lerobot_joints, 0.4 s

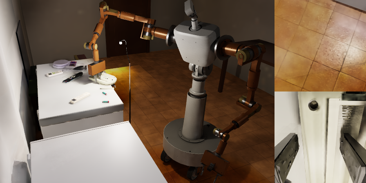R joints 40 19 -48 -91 103 55 108, 592 -602 35, 0 0 -100, -98 -19 0, 35. L joints 73 98 -93 -81 9 44 -17, 527 458 -315, 49 -1 -87, 0 -100 1, 84. Base. Head -53 46. Camera 1602 940 850, -61 -65 -45, -73 69 0
{"right_j1.pos": 40.3, "right_j2.pos": 19.3, "right_j3.pos": -48.1, "right_j4.pos": -90.9, "right_j5.pos": 103.0, "right_j6.pos": 54.7, "right_j7.pos": 107.8, "right_grip.pos": 42, "left_j1.pos": 73.2, "left_j2.pos": 98.1, "left_j3.pos": -93.4, "left_j4.pos": -81.3, "left_j5.pos": 9.1, "left_j6.pos": 44.4, "left_j7.pos": -16.7, "left_grip.pos": 100, "forward.pos": 0.0, "left.pos": 0.0, "turn_left.pos": 0.0, "pan.pos": -53.2, "tilt.pos": 45.7}

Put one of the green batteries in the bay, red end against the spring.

{"right_j1.pos": 42.5, "right_j2.pos": 18.7, "right_j3.pos": -48.2, "right_j4.pos": -91.5, "right_j5.pos": 103.0, "right_j6.pos": 57.2, "right_j7.pos": 106.3, "right_grip.pos": 41, "left_j1.pos": 73.2, "left_j2.pos": 98.1, "left_j3.pos": -93.4, "left_j4.pos": -81.3, "left_j5.pos": 9.1, "left_j6.pos": 44.4, "left_j7.pos": -16.7, "left_grip.pos": 100, "forward.pos": 0.0, "left.pos": 0.0, "turn_left.pos": 0.0, "pan.pos": -53.0, "tilt.pos": 45.7}
